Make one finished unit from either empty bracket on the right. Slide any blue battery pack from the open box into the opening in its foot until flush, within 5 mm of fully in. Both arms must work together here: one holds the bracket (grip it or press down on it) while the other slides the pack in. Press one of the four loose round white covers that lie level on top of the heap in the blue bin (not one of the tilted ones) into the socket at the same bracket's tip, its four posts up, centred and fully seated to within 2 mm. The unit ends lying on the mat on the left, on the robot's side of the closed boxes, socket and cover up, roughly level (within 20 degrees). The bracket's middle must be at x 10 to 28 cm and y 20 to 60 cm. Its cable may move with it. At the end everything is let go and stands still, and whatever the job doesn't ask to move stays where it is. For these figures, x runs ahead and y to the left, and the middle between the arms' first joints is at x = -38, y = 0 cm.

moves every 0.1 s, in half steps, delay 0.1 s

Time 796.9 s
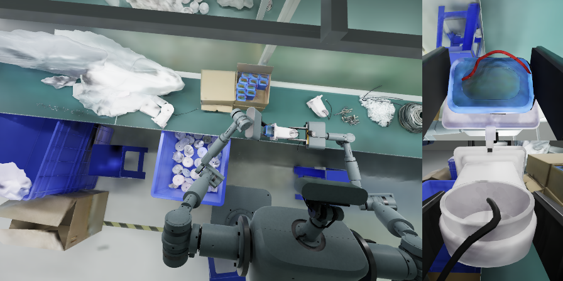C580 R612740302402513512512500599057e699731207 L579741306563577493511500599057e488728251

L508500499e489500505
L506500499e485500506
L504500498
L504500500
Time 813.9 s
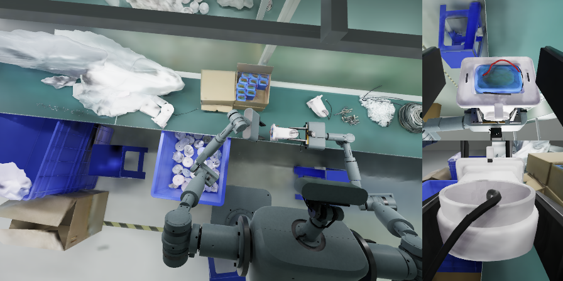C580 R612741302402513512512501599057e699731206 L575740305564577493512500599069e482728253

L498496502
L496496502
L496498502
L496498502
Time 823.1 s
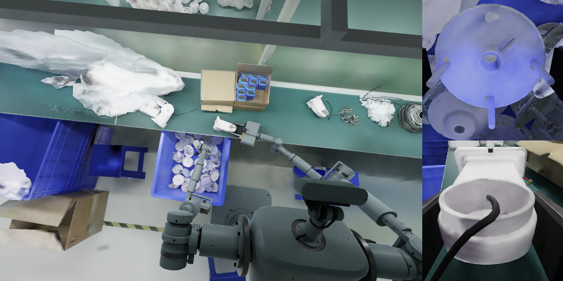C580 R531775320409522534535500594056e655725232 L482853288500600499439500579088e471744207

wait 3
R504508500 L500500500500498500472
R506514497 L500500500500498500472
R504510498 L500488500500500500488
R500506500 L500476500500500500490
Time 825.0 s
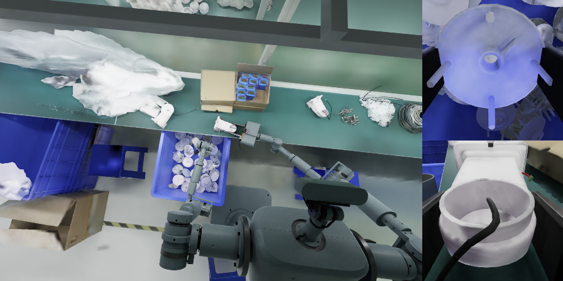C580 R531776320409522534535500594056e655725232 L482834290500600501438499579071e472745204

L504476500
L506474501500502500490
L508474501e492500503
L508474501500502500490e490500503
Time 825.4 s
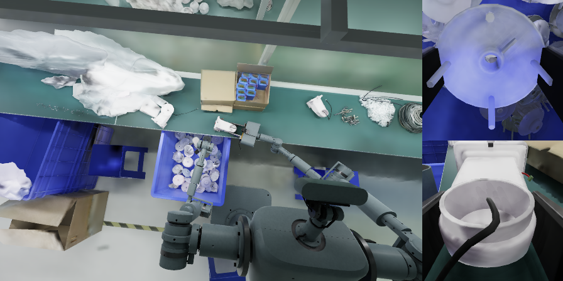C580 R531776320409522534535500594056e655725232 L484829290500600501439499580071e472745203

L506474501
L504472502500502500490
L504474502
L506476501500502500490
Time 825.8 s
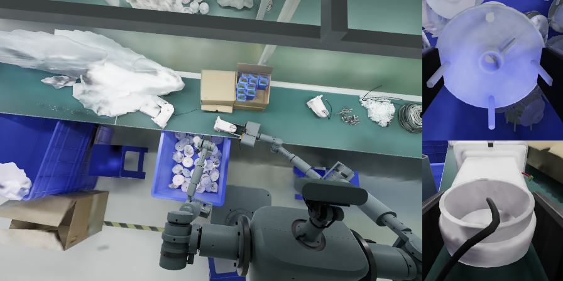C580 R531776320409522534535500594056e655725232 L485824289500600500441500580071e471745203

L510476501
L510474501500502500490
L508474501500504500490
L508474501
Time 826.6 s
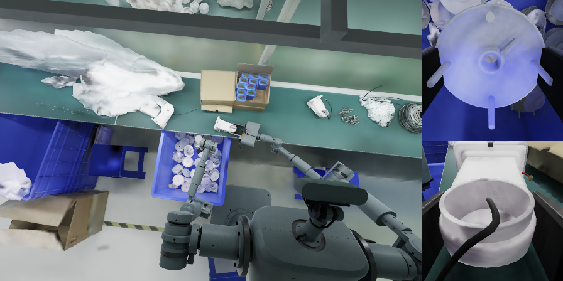C580 R531776320409522534535500594056e655725232 L489812288500600500445500583071e472745204

L506474501
L508474501500502500490
L508474503
L508472503500502500490
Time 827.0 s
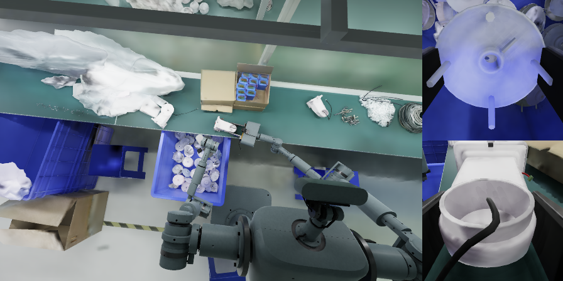C580 R531776320409522534535500594056e655725232 L490808288499600499446500584071e472745205

L510472503500504500490
L510474503
L508476501500502500490
L508476501500502500490
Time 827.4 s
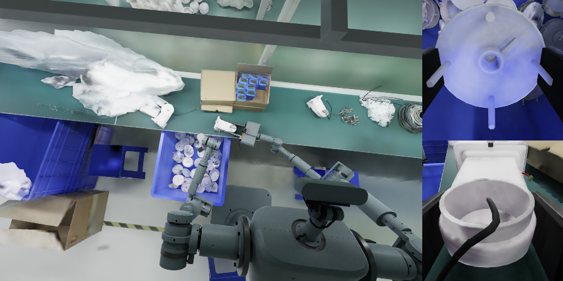C580 R531776320409522534535500594056e655725232 L492802289499600499448500585071e473745207

L508474503502502500490
L508472501502504498490
L510472501
L508474503500502500490
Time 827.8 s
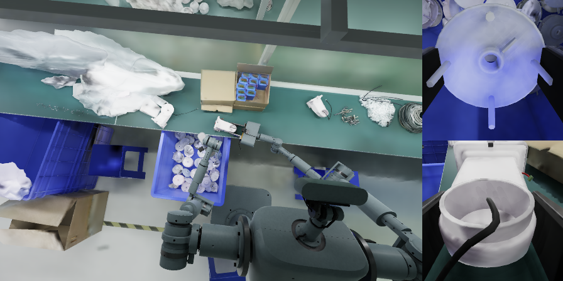C580 R531776320409522534535500594056e655725232 L494796289500600500450500587071e474744209

L508474503e496498517
L510474501500502500490e496498515
L506474501
L508476503500502500490
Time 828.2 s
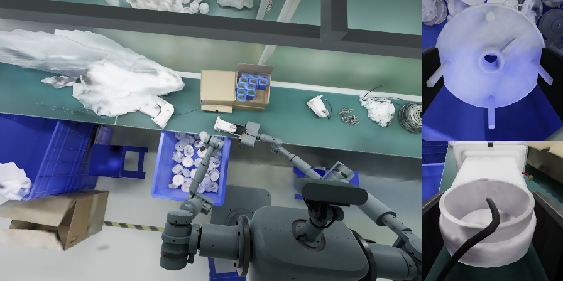C580 R531776320409522534535500594056e655725232 L496790289500600499452501588071e474744212

L508474503500504500490
L508474503
L510474501502502500490
L510472501
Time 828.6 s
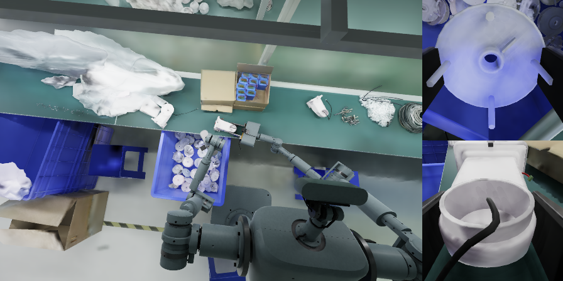C580 R531776320409522534535500594056e655725232 L498785289500600500454500589071e475744215

L508474501500502500490
L510474503500504500490
L510474503
L509476505500502500490
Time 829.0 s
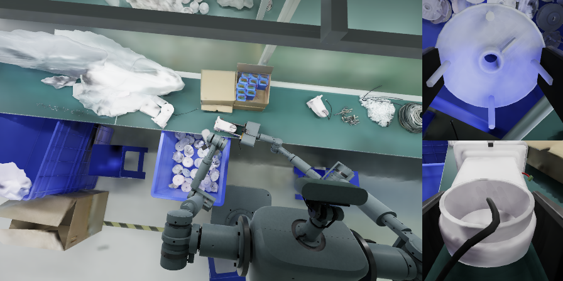C580 R531776320409522534535500594056e655725232 L499780289500600499456500590071e477743217

L511474507500504500490
L513474507
L511474507500504500490
L511474507e499494522
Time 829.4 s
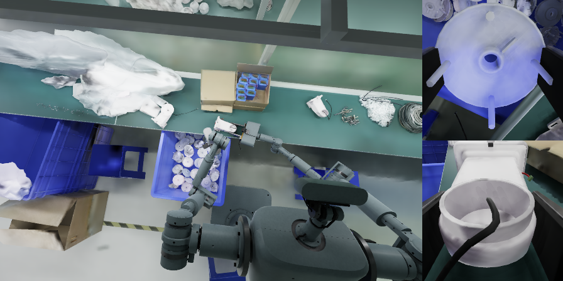C580 R531776320409522534535500594056e655725232 L502774290499600499459501591071e479742222

L513476507502504500490e499494522
L511476507
L511476507500504500490
L514478512500504500490
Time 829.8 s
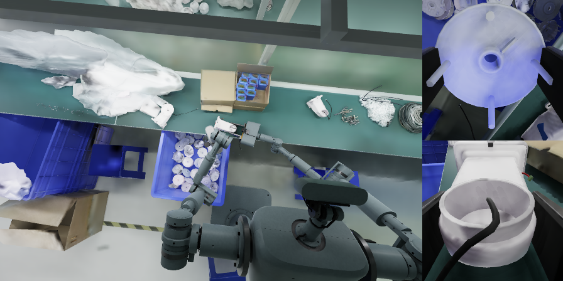C580 R531776320409522534535500594056e655725232 L504769291499600500461500592071e480741226

L514480514500504500490
L516480514500506500490
L516482516500506500490
L514482516500506498490
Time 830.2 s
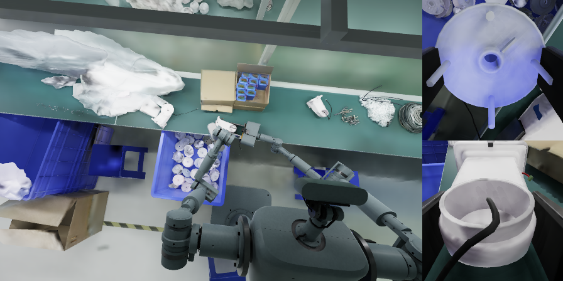C580 R531776320409522534535500594056e655725232 L507765294499600500465500594071e482739231

L514480516502506498490e497490527
L516480516502504500490e497490529
L512482515500504502490
L512484515500506500490
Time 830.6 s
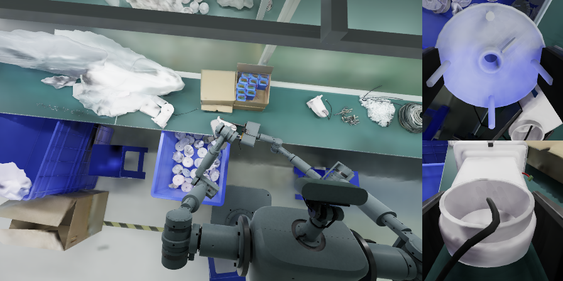C580 R531776320409522534535500594056e655725232 L510761297500600500469500595071e483737236

L516486516500506500490
L516486518500506500490
L516484518
L514484518500504500490
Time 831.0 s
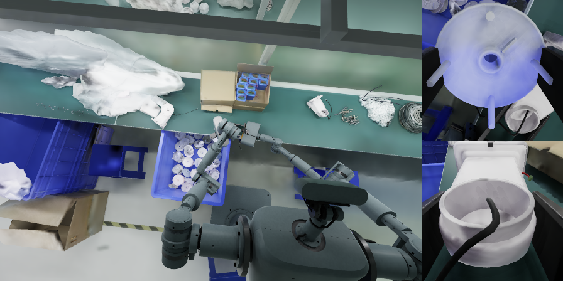C580 R531776320409522534535500594056e655725232 L514757301500600500474500596071e484734242

L516484520500506500490e499484528
L516484520500506500490e497484529
L514484516500506500490
L514484516500506500490
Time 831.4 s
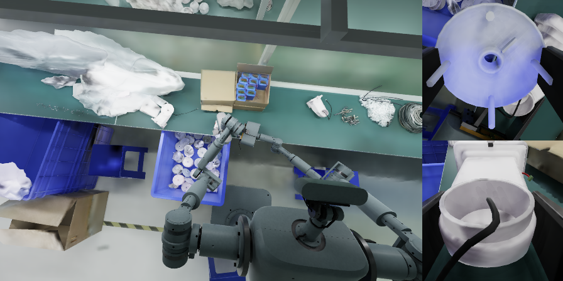C580 R531776320409522534535500594056e655725232 L517754305500600499478501598071e485731247

L514486518500506500490
L514486518502506500490
L514484518502506500490
L516484516500506500490
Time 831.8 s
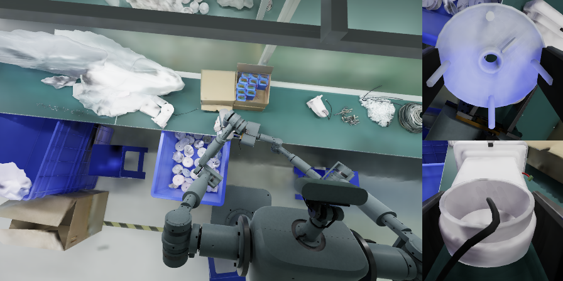C580 R531776320409522534535500594056e655725232 L520752308500600500483500598071e486729251

L514486516
L512488515500504500490e495486523
L512490513e490486521
L507490511500504500490
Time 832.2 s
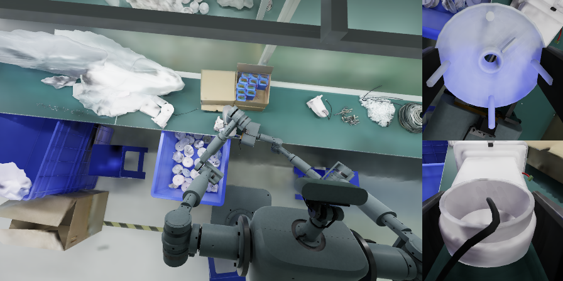C580 R531776320409522534535500594056e655725232 L524749311500600500487501599071e488726255

L507492509
L507494509
L505494507500502500490
L505492507
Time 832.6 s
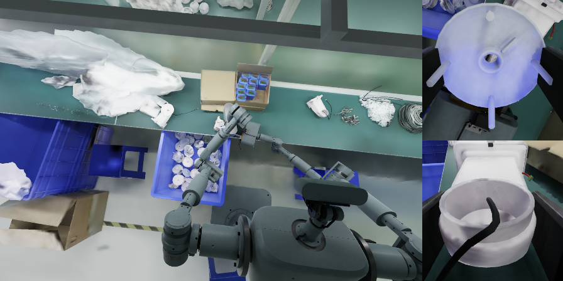C580 R531776320409522534535500594056e655725232 L524748314500600500489500599071e487724258

L507494507500502500490
L507494507
L505494505500502500490
L505496505
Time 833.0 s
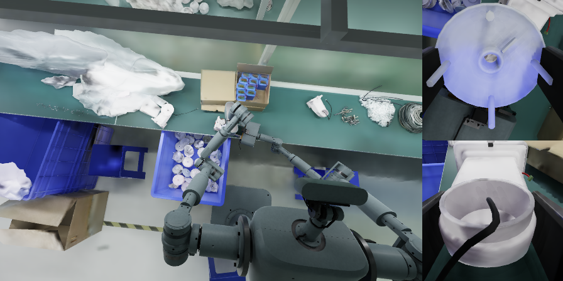C580 R531776320409522534535500594056e655725232 L526746315500600499491501600071e488722259

L502498504
L502496504500502500490
L502496504
L502496504
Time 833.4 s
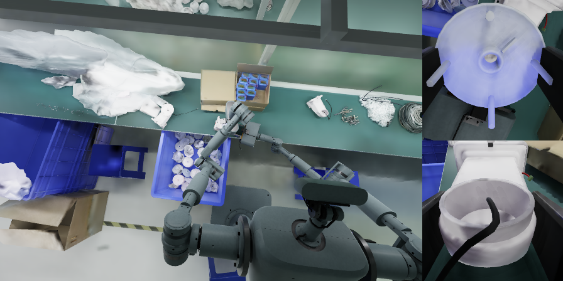C580 R531776320409522534535500594056e655725232 L526746316500600499492501600071e488722260

L504498504
L504498504
L502496504500502500490
L502496504
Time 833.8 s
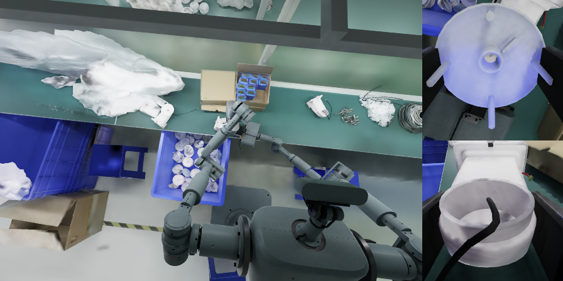C580 R531776320409522534535500594056e655725232 L527745317500600499493501600071e489721261

L502498502
L502498502
L502498504
L504498504
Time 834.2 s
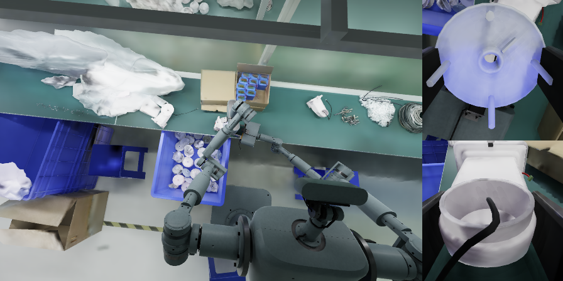C580 R531776320409522534535500594056e655725232 L528745317500600500494500600071e491721261

L504498502500502500490
Re507496507
Re507496507
hold
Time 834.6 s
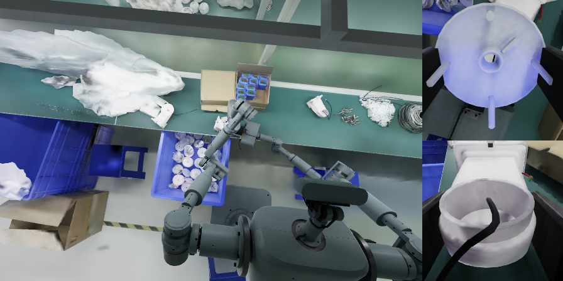C580 R531776320409522534535500594056e655725232 L528744318500600500495500600071e494721260

hold
hold
L517536504e512510482
L544608511e529528452
L545622505e530530446
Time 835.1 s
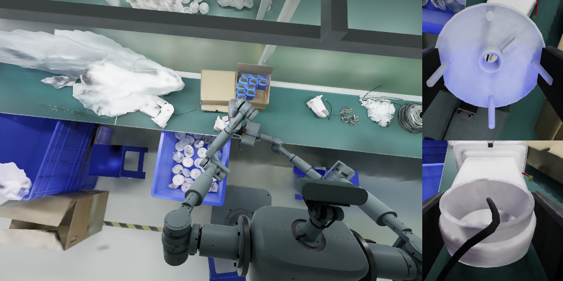C580 R531776320409522534535500594056e655724232 L531750320500600501494499600071e495721258

L521566493e515516470
L503514494
hold
hold
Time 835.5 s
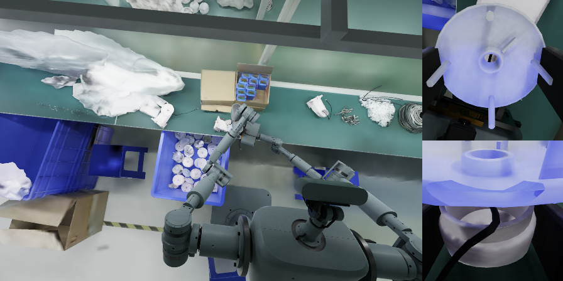C580 R531776320409522534535500594056e655724232 L535763319500600499494501600071e498725252

hold
L496502498
L494506497
L496508498
L500508500e471502511
L500510500e467502514
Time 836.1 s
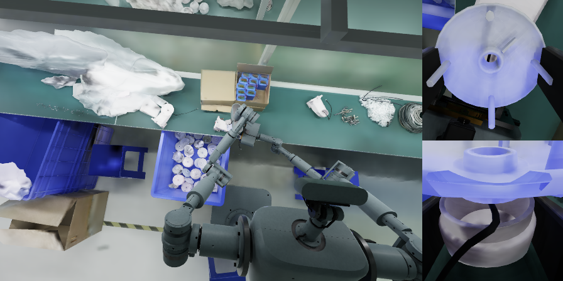C580 R531776320409522534535500594056e655724232 L535763319500600500494500600071e498725252

L496508500
L498506500
L500506500
L500504500e481500508
